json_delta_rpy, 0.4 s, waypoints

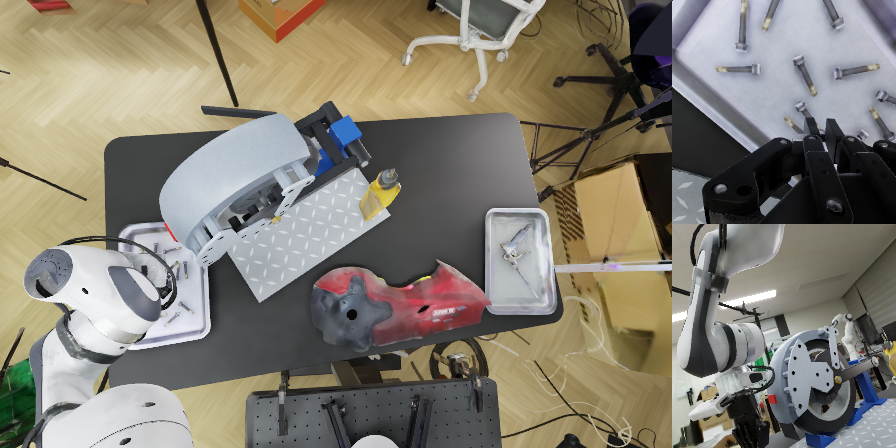R 510 450 76, -2 -6 -100, 73 68 -6, 13. Camera 461 135 904, 15 -15 -98, -13 -98 13

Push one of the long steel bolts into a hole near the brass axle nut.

{"arm": {"position": {"x": -32.4, "y": -48.0, "z": 36.5}, "rotation": {"roll": -0.9, "pitch": 0.2, "yaw": 23.6}, "grip": 0.00}}
